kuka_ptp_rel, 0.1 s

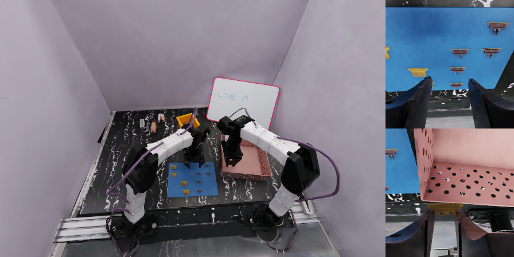R joints 31 99 84 -77 -1 31, 233 -143 128, -3 -1 -100, 1 -100 1, 25. L joints -44 113 93 -65 -2 -45, 253 33 85, 9 -4 -99, 2 -100 4, 46. Camera -124 68 826, 64 -4 -76, -5 -100 1

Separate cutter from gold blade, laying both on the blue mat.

R: PTP_REL {A1 1.10, A2 1.13, A3 1.05, A4 0.01, A5 -0.06, A6 0.97}
R: GRIP(0.0)
L: PTP_REL {A1 0.83, A2 -1.31, A3 -0.67, A4 -0.30, A5 -0.26, A6 0.43}
L: GRIP(46.5)
